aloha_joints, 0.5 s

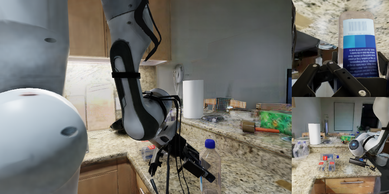R joints -15 1 13 -155 -94 134 152, 425 -148 74, 28 -73 -62, 93 36 0, 66. Camera -73 -259 358, 81 58 -6, 58 -81 -3
[-0.261, 0.019, 0.228, -2.701, -1.648, 2.343, 2.648, 0.75]

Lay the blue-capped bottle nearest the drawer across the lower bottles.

[-0.265, 0.017, 0.227, -2.700, -1.655, 2.344, 2.645, 0.21]
